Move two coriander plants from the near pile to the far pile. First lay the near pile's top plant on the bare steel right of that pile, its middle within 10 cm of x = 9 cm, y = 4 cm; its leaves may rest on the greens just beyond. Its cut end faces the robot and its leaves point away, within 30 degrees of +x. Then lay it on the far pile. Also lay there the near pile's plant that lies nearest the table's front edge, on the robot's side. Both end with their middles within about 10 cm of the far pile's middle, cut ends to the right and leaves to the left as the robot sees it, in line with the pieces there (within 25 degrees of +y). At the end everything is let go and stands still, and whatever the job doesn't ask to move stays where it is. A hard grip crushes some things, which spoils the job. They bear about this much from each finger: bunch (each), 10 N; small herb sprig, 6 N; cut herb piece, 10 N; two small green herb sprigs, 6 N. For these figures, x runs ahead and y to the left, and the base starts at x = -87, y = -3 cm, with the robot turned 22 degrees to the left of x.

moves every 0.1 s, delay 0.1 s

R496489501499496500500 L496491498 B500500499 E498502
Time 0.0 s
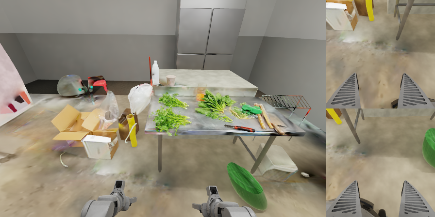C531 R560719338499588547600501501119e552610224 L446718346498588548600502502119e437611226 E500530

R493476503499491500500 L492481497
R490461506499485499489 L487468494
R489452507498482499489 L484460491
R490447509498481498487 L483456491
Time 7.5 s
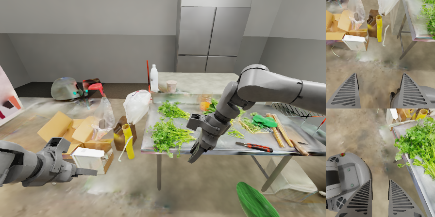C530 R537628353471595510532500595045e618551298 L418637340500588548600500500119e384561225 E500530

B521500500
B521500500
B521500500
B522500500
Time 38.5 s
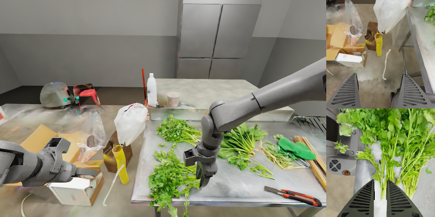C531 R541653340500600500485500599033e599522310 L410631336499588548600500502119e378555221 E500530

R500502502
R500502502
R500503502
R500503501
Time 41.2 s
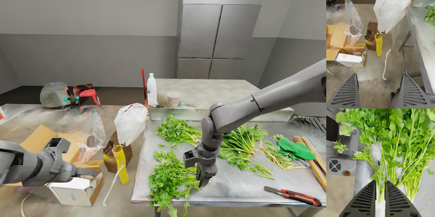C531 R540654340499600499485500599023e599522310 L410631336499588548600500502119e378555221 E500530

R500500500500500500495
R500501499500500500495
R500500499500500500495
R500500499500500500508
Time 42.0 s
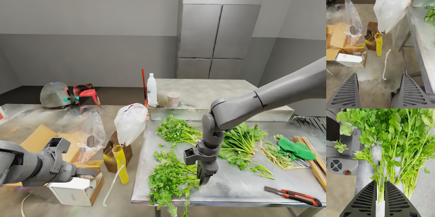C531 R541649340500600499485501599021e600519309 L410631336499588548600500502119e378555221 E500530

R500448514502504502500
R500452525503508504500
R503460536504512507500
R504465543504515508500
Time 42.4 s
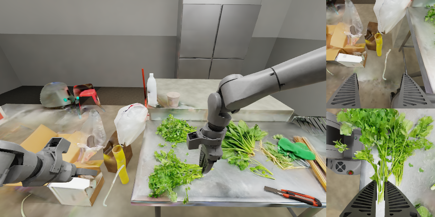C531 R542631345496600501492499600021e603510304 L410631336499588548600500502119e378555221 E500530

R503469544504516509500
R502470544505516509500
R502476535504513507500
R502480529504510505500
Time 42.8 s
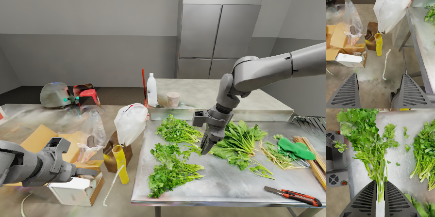C531 R543620361486599508513494599021e608509300 L410631336499588548600500502119e378555221 E500530

R501488516502505502500
R500494507
R499497501
R499498501
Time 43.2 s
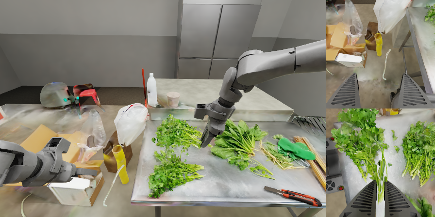C531 R544617367484598511519492598021e608509300 L410631336499588548600500502119e378555221 E500530

R499498501
R499498500
hold
hold
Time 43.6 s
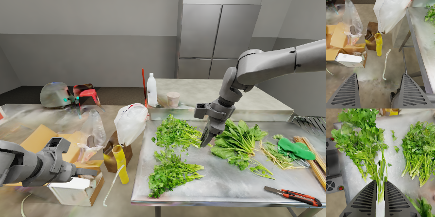C531 R544616367484598512520492598021e608509300 L410631336499588548600500502119e378555221 E500530

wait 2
R500501502e500501501
R500502509500502501500e498503503
R501503519501504501500e495505507
R501506527500505502500e491508510
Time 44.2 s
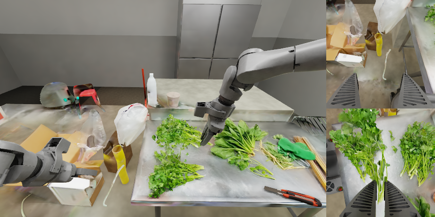C531 R544615369484598512522491597021e607510301 L410631336499588548600500502119e378555221 E500530

R501508534500505503500e488510513
R502510540501506503500e486513515
R503511544501507503500e484516516
R503512545501507503500e482519517
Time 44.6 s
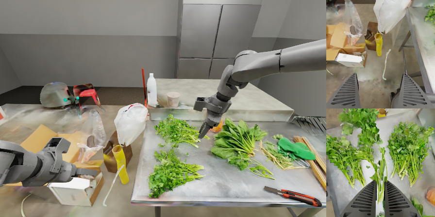C531 R545617384481597515531491595021e603513306 L410631336499588548600500502119e378555221 E500530

R504514546502507504500e480521517
R505515544502507504500e480522516
R504514541502507504500e479523515
R503514538502506503500e478524514
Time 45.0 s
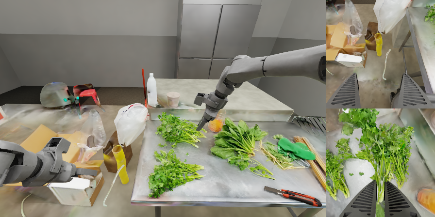C531 R548620403478595521541490590021e596521312 L410631336499588548600500502119e378555221 E500530

R504515533502506503500e479524512
R504515529502505503500e481523510
R504514523501504503500e483521507
R503512517501504502500e485518506
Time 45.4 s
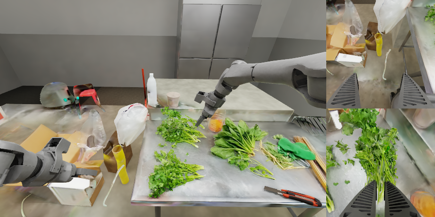C531 R550624417475593525550490586021e588529316 L410631336499588548600500502119e378555221 E500530

R501509512501503501500e490513503
R502508506e494509502
R501505502e497505501
R500503500
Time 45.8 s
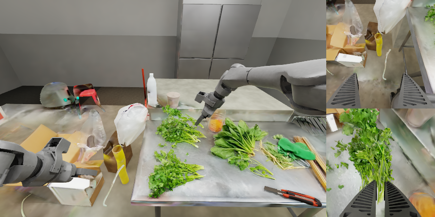C531 R550626421475593527553490584021e584533317 L410631336499588548600500502119e378555221 E500530

R500503500
R500503500
R500503500
hold
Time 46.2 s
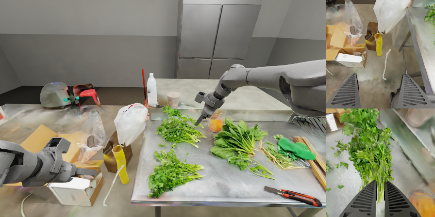C531 R550626421475593527553490584021e584534317 L410631336499588548600500502119e378555221 E500530

hold
hold
R500506500
R500512500
R500516500
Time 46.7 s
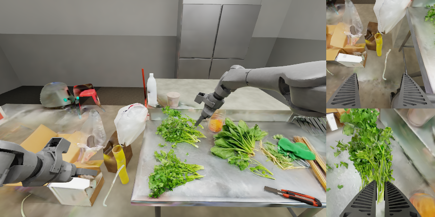C531 R550628421474593527553490584021e584535317 L410631336499588548600500502119e378555221 E500530

R501516501
R501513501
R500513501
R500514501
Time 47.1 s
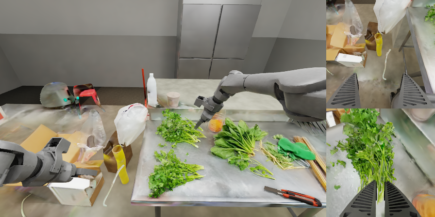C531 R550633421474593527553490584021e582538317 L410631336499588548600500502119e378555221 E500530

R500516500
R500516500
R500512500
R501507501500500501520
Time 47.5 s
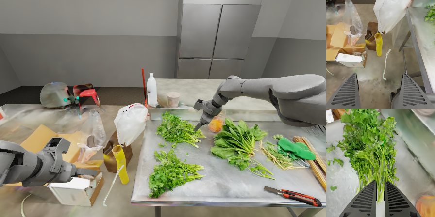C531 R550639421474593527553490585021e581542317 L410631336499588548600500502119e378555221 E500530

R501502501501500501520
R501501500500500500513
hold
hold
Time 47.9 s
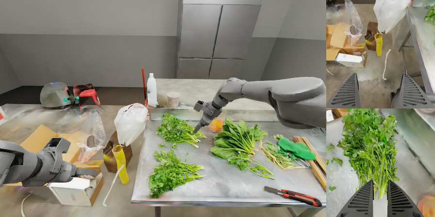C531 R550640421474593527552490585039e581543317 L410631336499588548600500502119e378555221 E500530

hold
hold
R504491497
R509481494
R518465493
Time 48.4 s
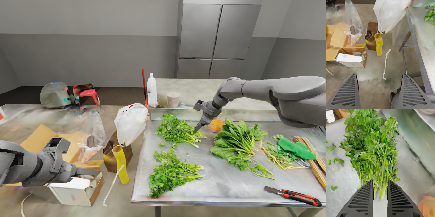C531 R550638420473593527552490585039e583541317 L410631336499588548600500502119e378555221 E500530

R523456491
R520459493
R516467495
R509483496
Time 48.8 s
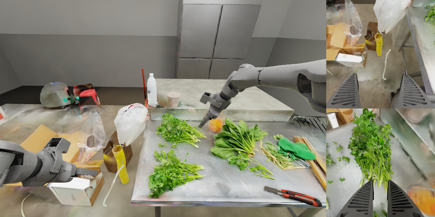C531 R557624417473593527552490585039e592531314 L410631336499588548600500502119e378555221 E500530

R505494499
R503500499
R503500499
R503500499
R503500499
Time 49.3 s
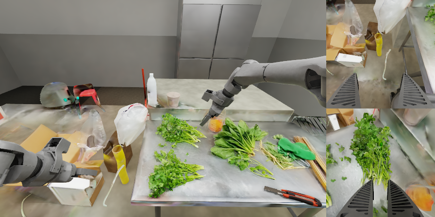C531 R558621416473592527552490585039e594528313 L410631336499588548600500502119e378555221 E500530

hold
hold
hold
hold
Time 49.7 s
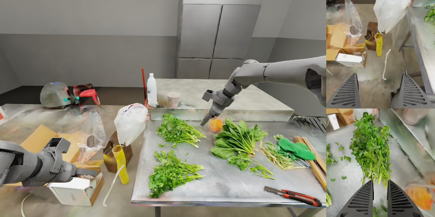C531 R559621416474593527552490585039e594528313 L410631336499588548600500502119e378555221 E500530

hold
hold
hold
hold
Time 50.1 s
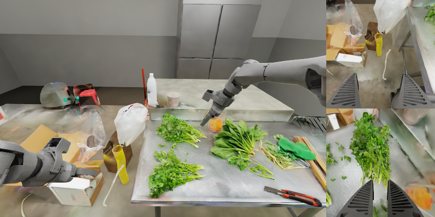C531 R559621416474593527552490585039e594528313 L410631336499588548600500502119e378555221 E500530

hold
hold
hold
hold
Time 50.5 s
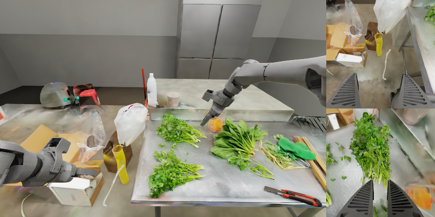C531 R559621416474593527552490585039e594528313 L410631336499588548600500502119e378555221 E500530

hold
hold
hold
hold
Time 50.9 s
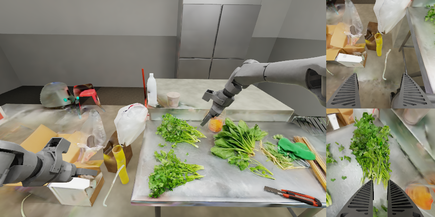C531 R559621416474593527552490585039e594528313 L410631336499588548600500502119e378555221 E500530

done
